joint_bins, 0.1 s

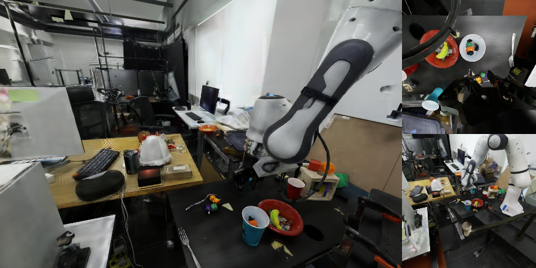R joints 34 27 -14 -136 14 166 28, 497 148 204, 8 -2 -100, 35 94 1, 48. Camera 247 601 602, 70 -61 -36, -65 -76 4

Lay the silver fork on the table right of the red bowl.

121 142 129 150 139 113 143 116
